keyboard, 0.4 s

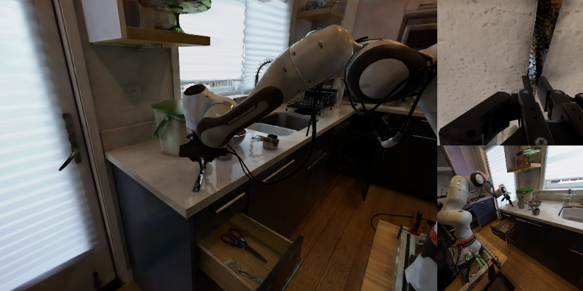R -59 393 782, 4 93 37, -100 2 6, 14. Camera 417, 0 36 93, 100 -1 0

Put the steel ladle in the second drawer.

> d49 r43 s66 k4 q25 l6 x14
